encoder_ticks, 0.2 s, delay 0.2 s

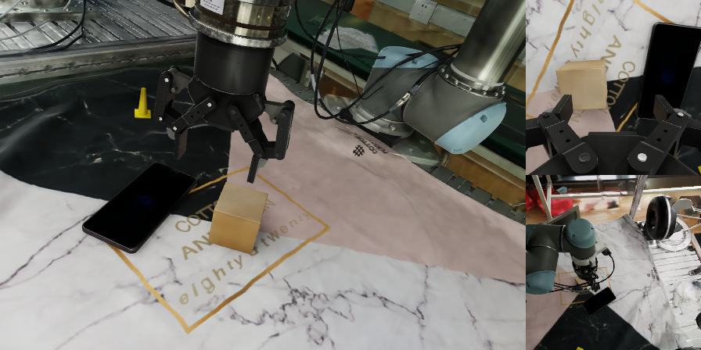R joints -12 -87 103 -105 -89 -40, 504 10 101, 0 0 -100, 51 -86 0, 87. Camera 757 252 370, -66 -45 -60, -68 70 22
1909,1053,3216,859,1034,1592,87

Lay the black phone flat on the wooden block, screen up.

1833,1149,3181,800,1034,1590,87
